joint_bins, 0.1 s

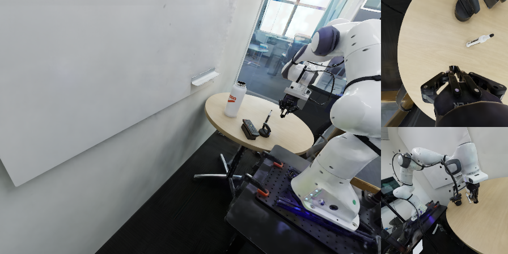R joints -47 47 -25 -91 25 125 4, 595 256 82, -17 -1 -98, -6 100 0, 16. Camera -687 171 581, 72 43 -55, 60 -77 19

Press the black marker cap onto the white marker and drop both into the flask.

139 119 124 111 127 149 134 0
